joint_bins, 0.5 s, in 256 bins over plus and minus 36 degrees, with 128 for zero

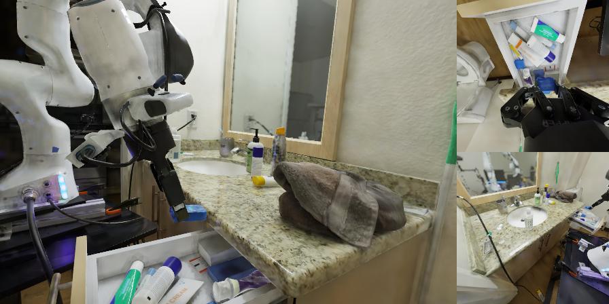R joints -87 9 -1 -139 45 152 -99, 51 -519 41, 32 -17 -93, 50 87 1, 42. Camera -221 -821 208, 80 58 -14, 59 -80 6

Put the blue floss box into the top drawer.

130 155 132 139 151 140 121 4
